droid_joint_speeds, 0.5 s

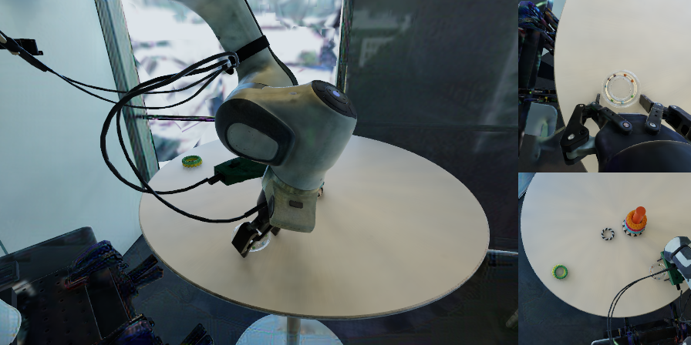R joints -7 25 -12 -131 40 136 33, 456 -93 5, -7 40 -91, 99 11 -3, 88. Camera 190 -439 394, 55 70 -46, 78 -63 -2

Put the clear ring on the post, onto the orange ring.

[-0.01, -0.01, 0.01, -0.01, 0.01, 0.01, -0.01, 0.00]
